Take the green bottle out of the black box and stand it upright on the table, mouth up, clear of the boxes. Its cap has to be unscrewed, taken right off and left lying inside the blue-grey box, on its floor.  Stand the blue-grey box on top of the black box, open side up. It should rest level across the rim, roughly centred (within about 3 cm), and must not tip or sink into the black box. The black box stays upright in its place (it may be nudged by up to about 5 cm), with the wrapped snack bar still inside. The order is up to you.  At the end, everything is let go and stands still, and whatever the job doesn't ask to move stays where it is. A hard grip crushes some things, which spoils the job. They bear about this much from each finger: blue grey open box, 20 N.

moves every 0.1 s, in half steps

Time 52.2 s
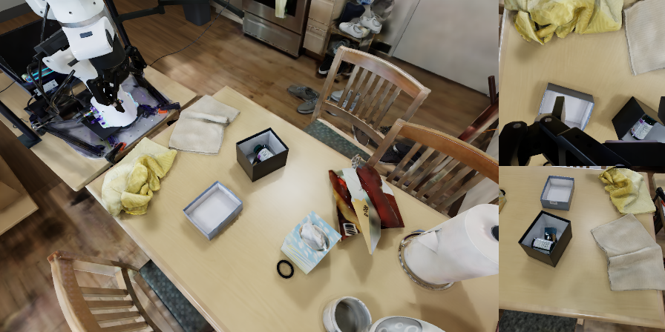C557 R426618375506600503541495591089e342547463

R523516507500504496473
R549530515499510494473
R572544522499514490476
R585552530499518488487
R589554532501518488500
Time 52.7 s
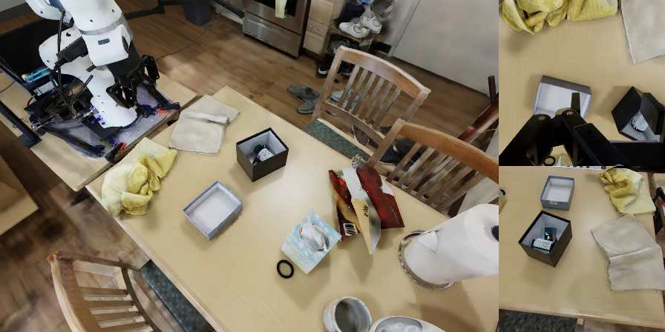C557 R435624377510599500545495589062e344547463

R570542526501516490500
R568540526501516488500
R572540526501518488500
R581544529502520486500
R568538526501516490500
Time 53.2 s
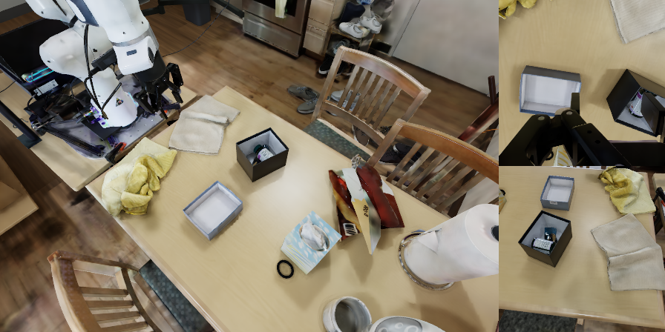C557 R448632381516599498553493585062e348546461

R570540526501516490500
R572542526501518488500
R581546527502518486500
R566538525501516488500
R568540526501516490500
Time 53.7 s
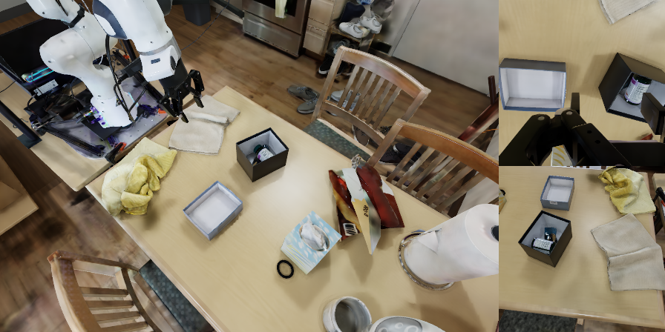C557 R460640385522597496559490580062e353546458

R572542526501518488500
R581546529502518486500
R566540525503516490500
R568542524503516490500
R572542522503518488500
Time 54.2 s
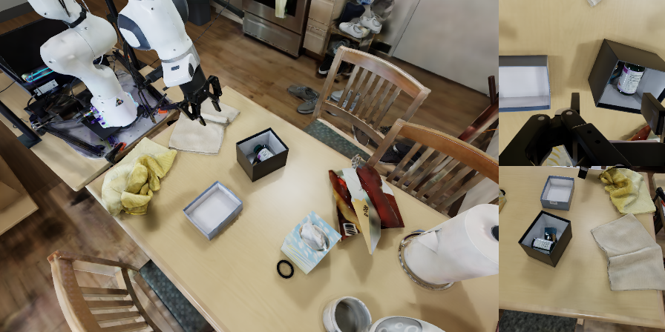C557 R472647389527596493566487574062e360545455

R582546525502518486500
R568540524503516490500
R570542526503516490500
R574542524501516488500
R584544523501518488500
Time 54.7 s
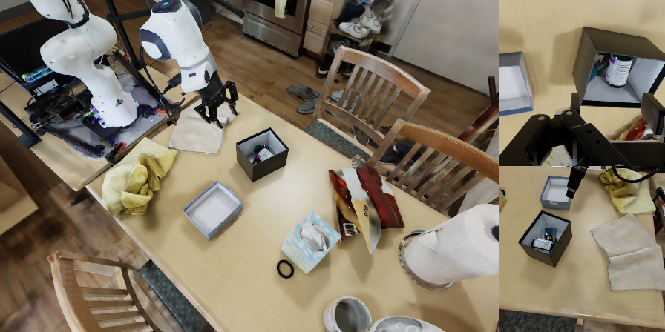C557 R484655393533594490571482568062e369546451

R570538520501514490500
R571544514501514492500
R573548510499514492500
R578552509499514492500
R570546508501512494500
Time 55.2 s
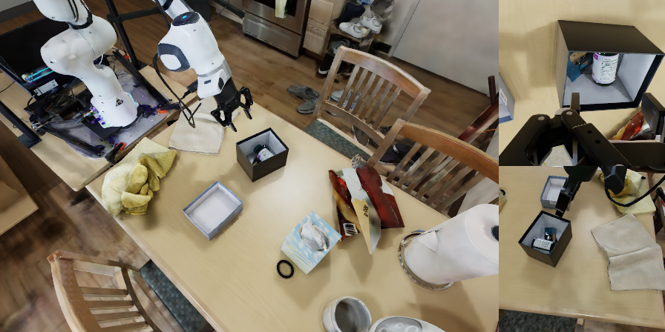C557 R496664397538592487575478562062e379549447

R560548503500508496500
R549544495500506496500
R541540493
R533536492
R529530491
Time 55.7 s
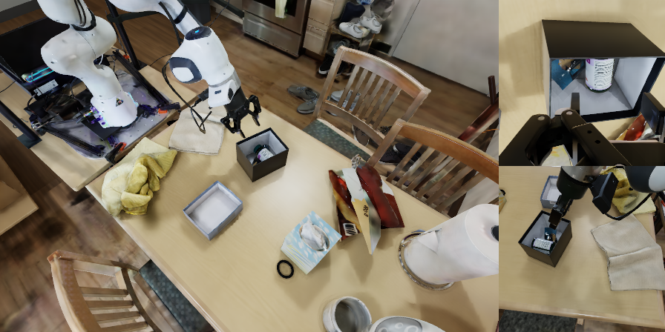C557 R502673397539591486576476560062e388552442

R527522493
R525518493
R523516493
R521516492
R521516492
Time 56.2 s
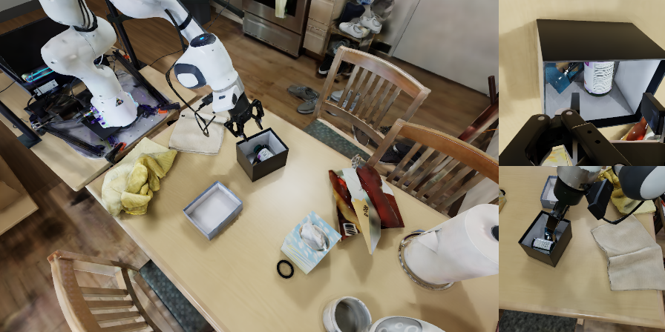C557 R504676397539591486576476560062e391554440

R517512494
R515506494
R513502495
R511498495
R511498495
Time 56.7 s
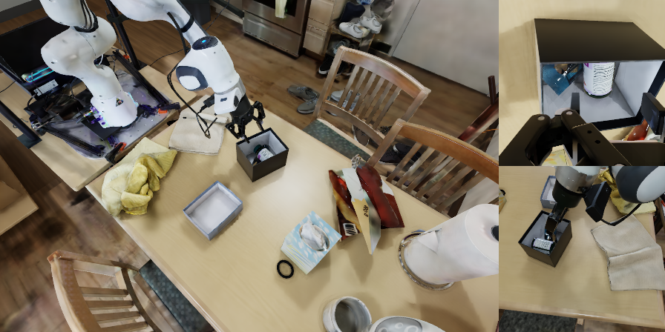C557 R505678397539591486576476560062e393555440

R509498495
R508500497
R504500498
hold
hold
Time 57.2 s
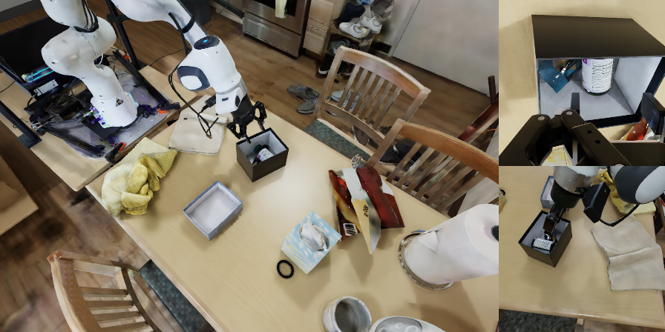C557 R506678396539591486577476560062e394556439

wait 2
R507516495
R515534492500496500500
R528558485500492502500
R538578480498490502500
R534568480498488500500
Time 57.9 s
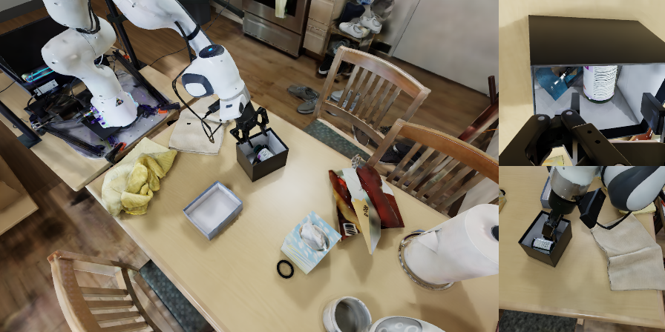C557 R509685395538591486576477561062e399559437

R539574478498490500500
R539574478498492500500
R536566480498494500500
R534560482
R532552483
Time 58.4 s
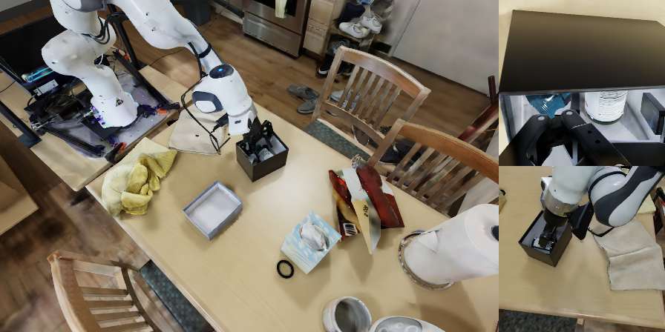C557 R514697393538591487575477562062e408568432

R528544487
R521532488
R517526490
R513522489
R511520491
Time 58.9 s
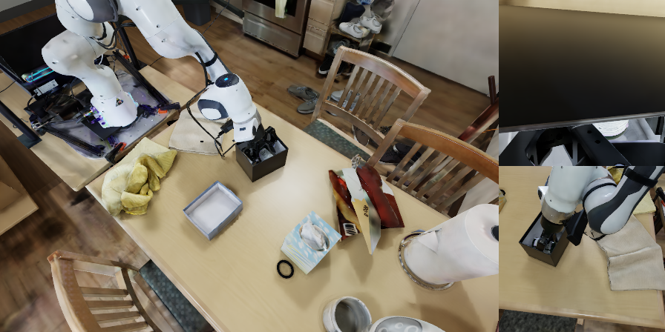C557 R517704392538591487575477562062e413573430

R511518491
R511518493
R513518493
R509514495
R507514495498496500460
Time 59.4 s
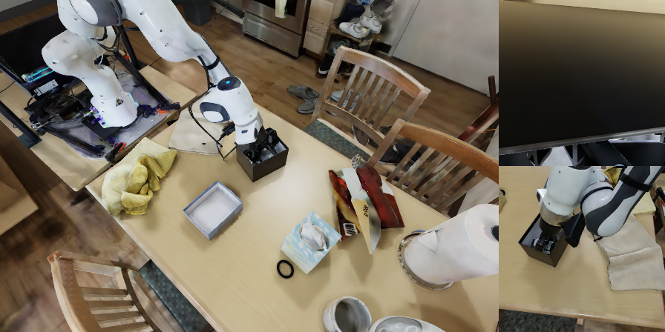C557 R519705391539591487575477562061e415575430

R504514496498496500460
R502512498498496500460
R500510498498496500460
R500510498500496500460
R500512498500496500460
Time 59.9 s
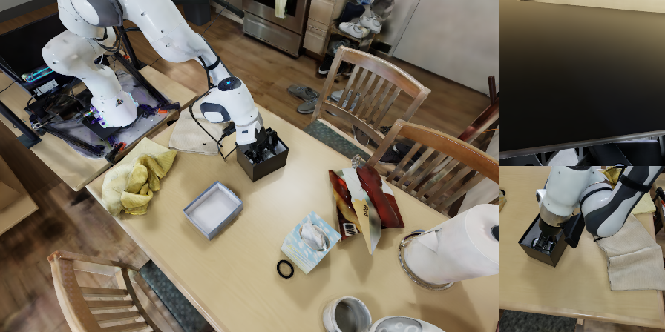C557 R519706391539591487575477562050e415575430

R500510498
R500510498
R500510498
R500510498
R498510498
R498510498
R498510498
R498510498
R498510498
R498510498
R498510498
R498510498
R492496499
R484484498
R474460499
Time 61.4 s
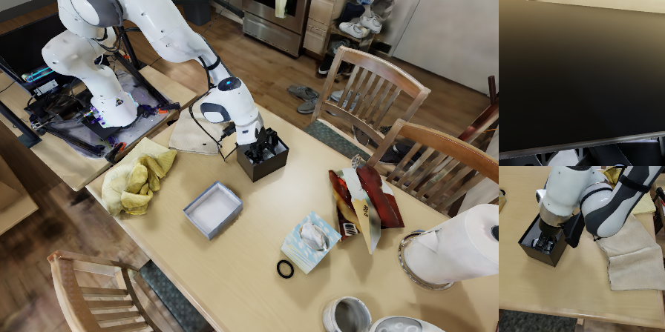C557 R520706391539591487574478563050e414575430

R464436500
R462410500
R461390504
R463382510
R464380514
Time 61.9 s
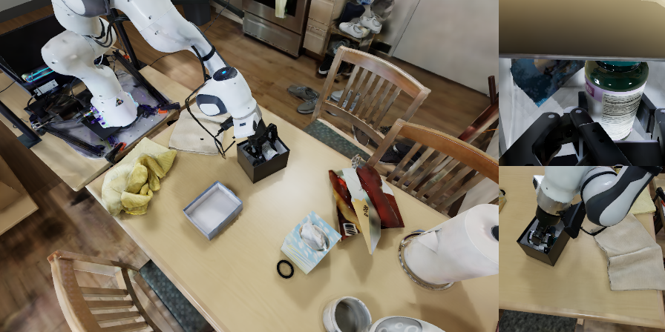C557 R519693389541590486573477564050e409569431

R466382516
R466386516
R454392515503492512490
R440396511500486520490
R426420510499476530490
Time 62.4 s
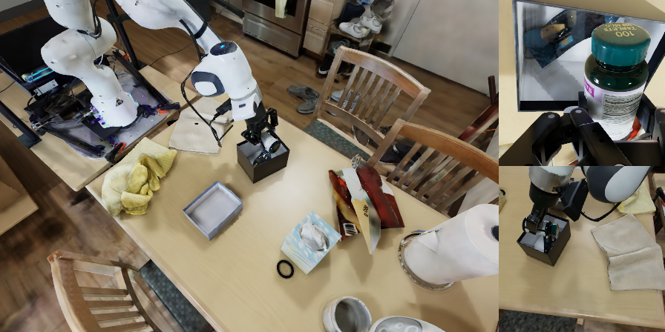C557 R516676389536592486572482567050e400560435

R419440507496470538490
R417460505495466542490
R419474503493464544490
R420480499493462544490
R422482497493462544490
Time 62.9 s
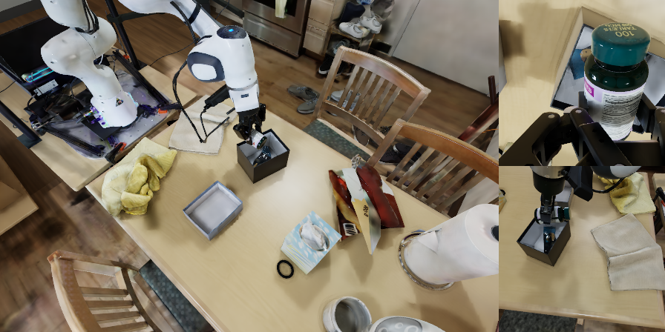C557 R503672389515598488558502582050e395557438

R422480495493462544490
R422478495493462542490
R424476496491462541490
R424476498491462543490
R426476500491462543490
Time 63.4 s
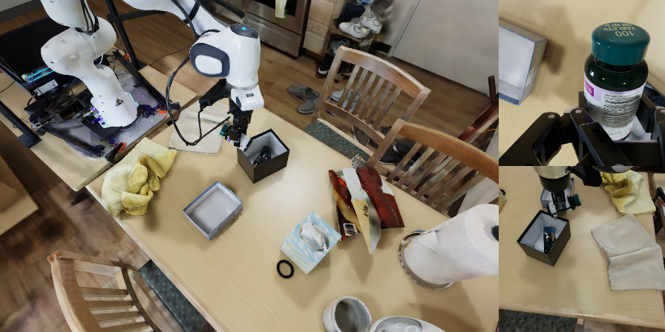C557 R491672387492598483534519592050e395557438

R427474504493460544490
R427476504493460544490
R427476502493462544490
R428476500491462543490
R430476500491462543490
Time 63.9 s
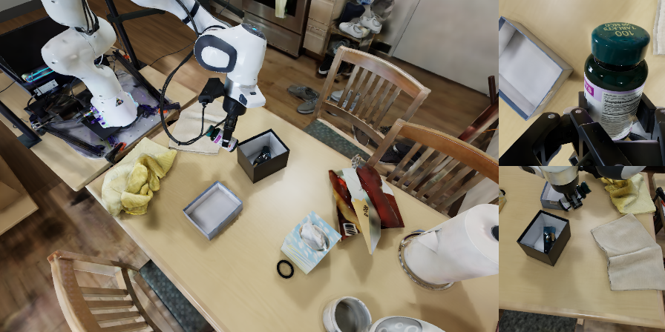C557 R479671385472592473505530595050e395557439

R429478502493462544490
R427480502493462545490
R425482502493462545490
R425484502493462545490
R425484504493462545490
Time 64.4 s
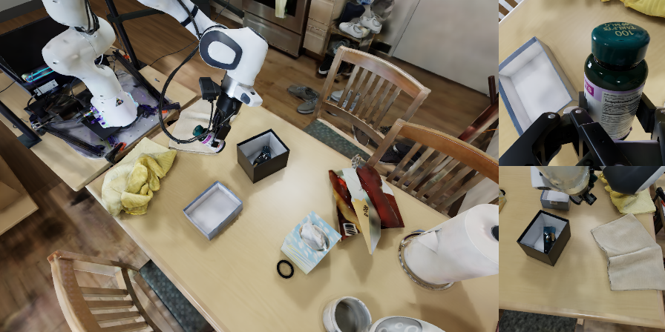C557 R468670384457580459474532591050e396557441

R423484503491462545490
R423484503491462543490
R423482503491462543490
R423484501493462544490
R423484501491462545490
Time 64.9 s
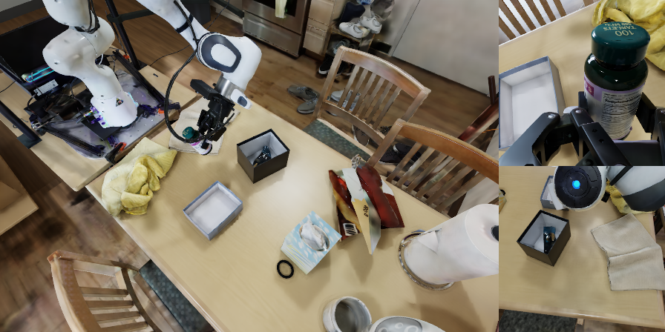C557 R457671382449565443445526579050e397557442

R425492504491462545490
R429502504491464545490
R437526505491464543490
R447546504491464543490
R461566504492468539490
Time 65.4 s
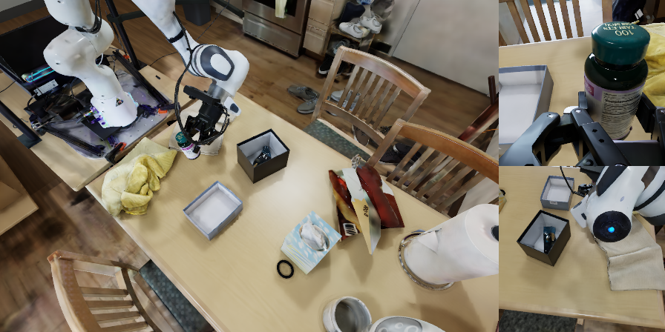C557 R448678381450548428423513562050e400559443

R473578505492472535490
R483572504493478529490
R490566503494484521490
R494556503492490515490
R498544502493492511490
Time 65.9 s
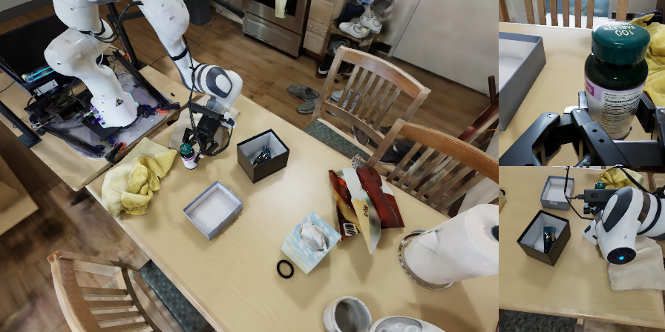C557 R445694382453539421414500551050e410567441

R500526500493496507490
R500518498494498503490
R500512498494500501490
R500510498494502499490
R498508500494502499490
